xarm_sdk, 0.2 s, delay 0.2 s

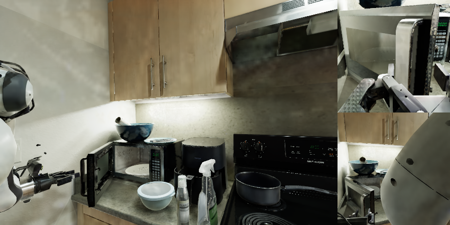R 580 451 187, 96 -29 1, -29 -96 2, 61. Camera 2 -309 472, 92 39 1, 39 -92 -2
arm.set_servo_cartesian([580.1, 451.2, 186.7, 51.9, -88.6, 110.9])
arm.set_gripper_position(591)

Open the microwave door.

arm.set_servo_cartesian([570.4, 434.5, 190.6, 151.3, -89.7, 13.6])
arm.set_gripper_position(586)
